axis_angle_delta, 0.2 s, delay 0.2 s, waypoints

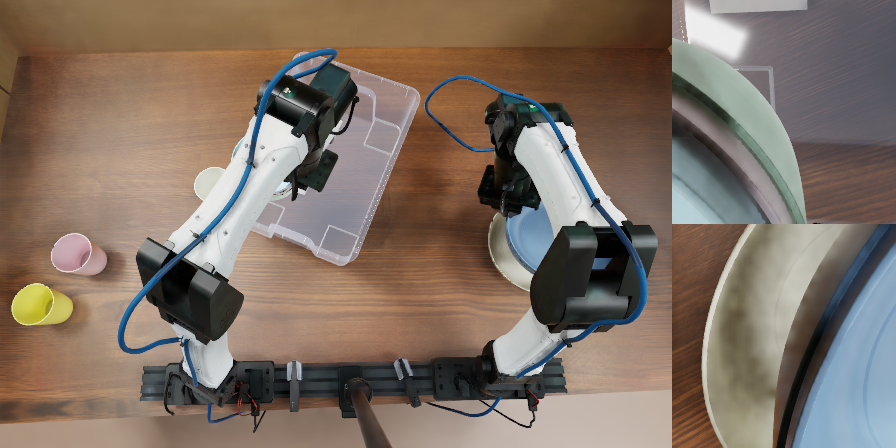R 294 -297 117, -21 -27 -94, -41 -85 34, 6. L 334 92 203, 11 14 -98, -41 -90 -17, 10. Camera 28 29 898, 30 0 -95, -2 -100 0

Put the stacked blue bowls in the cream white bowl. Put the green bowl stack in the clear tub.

right position: 0.1 0.0 0.7; rotation: -0.56 -0.75 0.34 3.2; gripper: 0.0
left position: -0.2 -0.2 -0.6; rotation: 0.64 -0.74 0.22 1.2; gripper: 0.0
